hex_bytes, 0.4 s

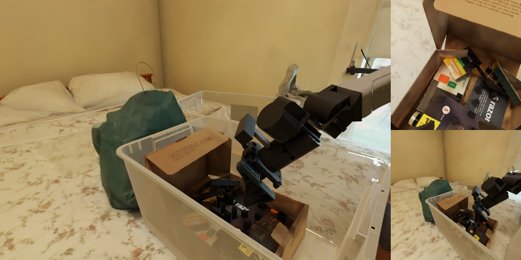R 130 343 388, -62 75 22, 31 -2 95, 66. Camera 449, 0 42 91, 100 0 0

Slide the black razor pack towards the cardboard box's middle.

8E883FA828EA96251B520
